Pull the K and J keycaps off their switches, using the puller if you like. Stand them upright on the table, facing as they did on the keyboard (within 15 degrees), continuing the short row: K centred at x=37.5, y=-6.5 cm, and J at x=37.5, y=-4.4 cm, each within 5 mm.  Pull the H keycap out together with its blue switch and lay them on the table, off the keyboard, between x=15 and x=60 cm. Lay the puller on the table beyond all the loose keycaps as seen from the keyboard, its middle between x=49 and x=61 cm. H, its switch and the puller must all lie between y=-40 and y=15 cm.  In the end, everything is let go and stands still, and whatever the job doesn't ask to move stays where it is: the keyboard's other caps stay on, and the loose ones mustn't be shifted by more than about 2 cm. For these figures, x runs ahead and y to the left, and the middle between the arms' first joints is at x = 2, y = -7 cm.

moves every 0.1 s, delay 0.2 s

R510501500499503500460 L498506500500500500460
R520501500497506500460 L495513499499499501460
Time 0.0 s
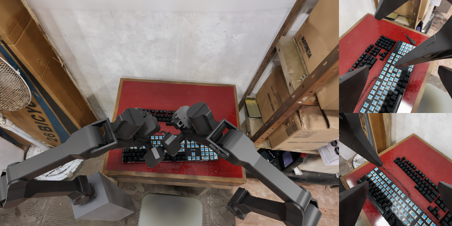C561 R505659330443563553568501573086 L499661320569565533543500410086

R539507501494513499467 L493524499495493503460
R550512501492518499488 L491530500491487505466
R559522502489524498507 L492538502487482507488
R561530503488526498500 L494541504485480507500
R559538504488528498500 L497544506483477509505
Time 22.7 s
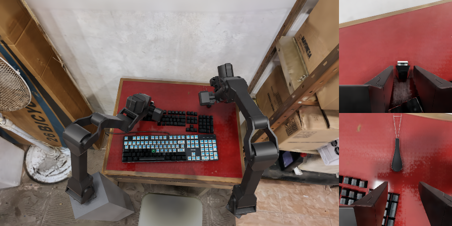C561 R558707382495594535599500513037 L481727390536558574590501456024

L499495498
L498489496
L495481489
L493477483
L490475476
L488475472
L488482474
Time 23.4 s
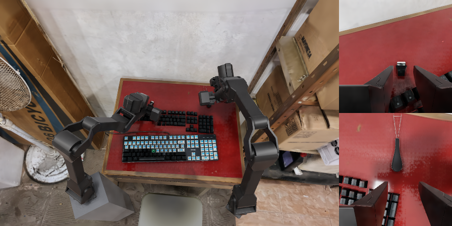C561 R558707382495594535599500513037 L479719385536557574590501455024

L490485479
L493491486
L496494491
L498497496
L499499499
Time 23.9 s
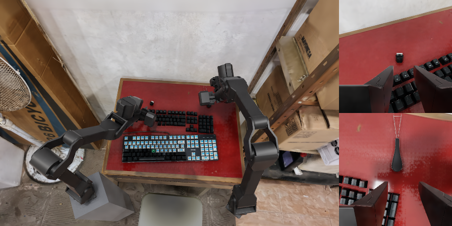C561 R558707382495594535599500513037 L474710376536557574589501455024

hold
hold
hold
hold
hold
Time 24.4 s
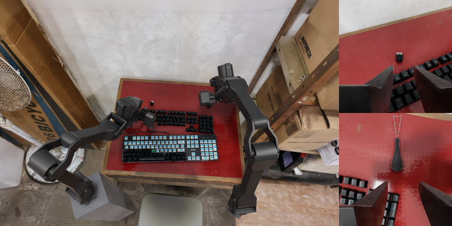C561 R558707382495594535599500513037 L474710375536557574589501455024

hold
hold
hold
hold
hold
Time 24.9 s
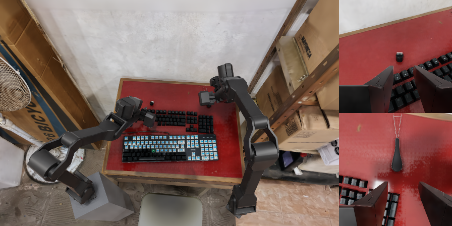C561 R558707382495594535599500513037 L474710375536557574590501455024

hold
hold
hold
hold
hold
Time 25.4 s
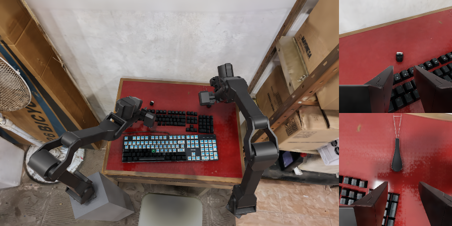C561 R558707382495594535599500513037 L474710375536557574590501455024

done
